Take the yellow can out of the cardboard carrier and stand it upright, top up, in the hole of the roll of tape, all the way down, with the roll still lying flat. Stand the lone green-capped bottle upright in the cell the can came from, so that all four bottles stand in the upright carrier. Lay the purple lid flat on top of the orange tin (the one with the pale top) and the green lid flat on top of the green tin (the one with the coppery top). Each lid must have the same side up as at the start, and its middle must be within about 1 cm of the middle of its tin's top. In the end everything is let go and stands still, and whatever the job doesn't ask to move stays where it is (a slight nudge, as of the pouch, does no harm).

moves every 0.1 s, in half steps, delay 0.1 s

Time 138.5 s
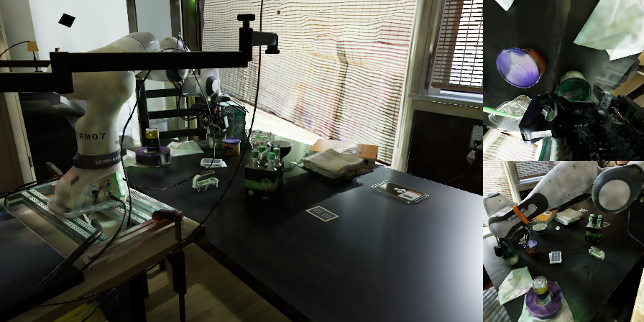C519 R467616687507599510415501552088e426519570

R485458472
R482438466
R482412462
R479396457
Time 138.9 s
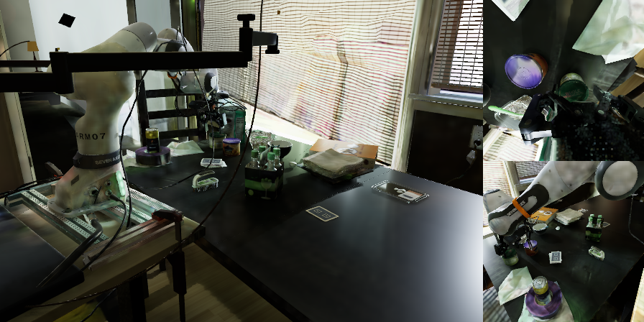C519 R465610684507599509415501552088e425509569

R480398458
R482408462
R486434473
R490456485
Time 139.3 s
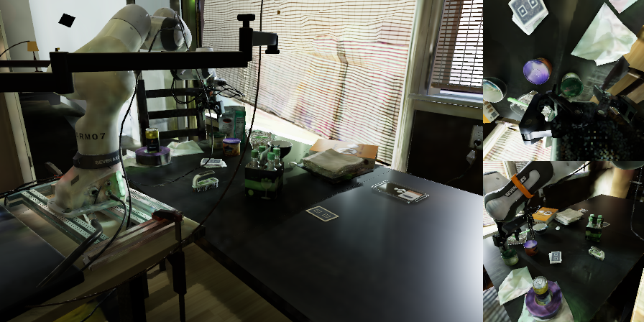C519 R463595679507599509415502553088e424493565

R495480496
R497496504
R499502507
R499504512
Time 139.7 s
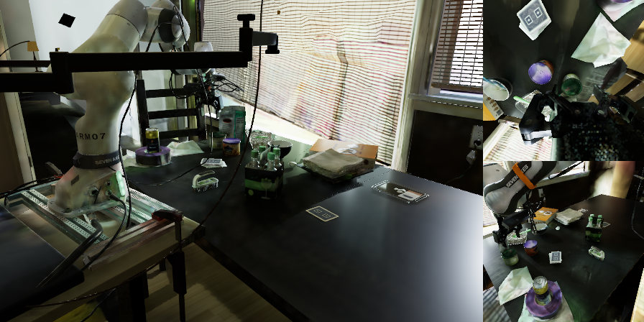C519 R462591676507599508415502553088e423487562

R500502513
R501500515
R501500515
R500500513
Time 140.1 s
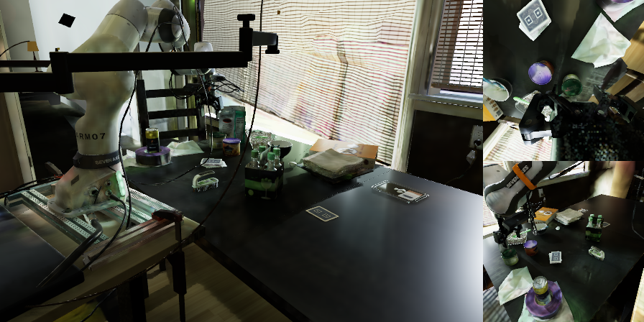C519 R462591676507599508415502553088e423487562

R500502509
R499502507
R500504504
R500504504
